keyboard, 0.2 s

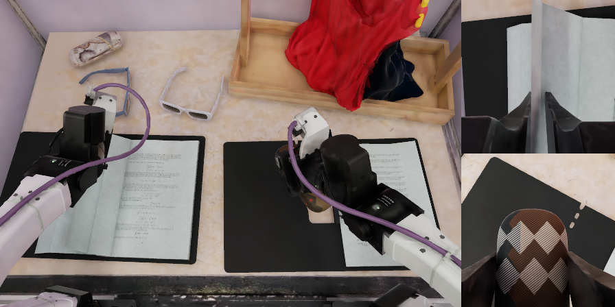R 116 694 293, -41 57 71, 87 0 50, 61. L -340 719 343, -32 66 68, 89 46 -2, 10. Camera 841, -3 91 42, 100 3 0

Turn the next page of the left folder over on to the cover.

R> x41 L> a1 x1
